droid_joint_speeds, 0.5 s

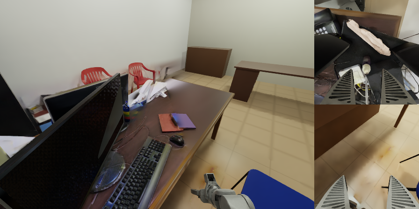R joints -67 -1 0 -102 0 -54 -1, 448 -245 -173, 52 -3 -85, -1 -100 3, 119. L joints -106 24 -67 -142 38 20 42, -59 583 247, 14 20 -97, -83 55 -1, 79. Base. Camera 46 27 670, 86 0 -50, 0 -100 0

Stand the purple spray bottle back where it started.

[0.00, 0.00, 0.00, 0.00, 0.00, 0.00, 0.00, 0.01, -0.02, 0.10, -0.09, 0.02, -0.03, 0.03, -0.11, 0.40, 0.000, 0.000, 0.000]
